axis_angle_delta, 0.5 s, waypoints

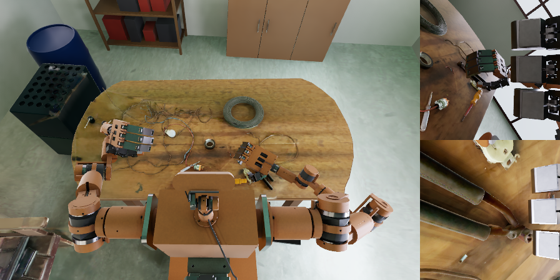R 399 -202 31, 8 -5 -100, -99 -12 -7, 57, tips -133 -51 133, -159 -115 132, -135 -143 129, -112 -169 117. L 387 312 275, 15 -63 -77, 25 -73 64, 35, tips -135 63 125, -133 105 123, -108 131 123, -81 152 113. Camera -196 -31 1283, 53 3 -85, 1 -100 -3

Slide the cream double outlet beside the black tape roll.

right position: 1.0 0.4 0.1; rotation: -0.19 -0.20 0.96 2.9; gripper: 5.6; thumb: -0.1 0.1 0.0; middle: -0.1 -0.1 0.0; ring: -0.1 -0.1 0.0
left position: 0.0 0.0 0.0; gripper: 3.4; thumb: 0.0 0.1 -0.1; index: 0.0 0.0 0.0; middle: 0.0 0.0 0.0; ring: 0.0 0.0 0.0
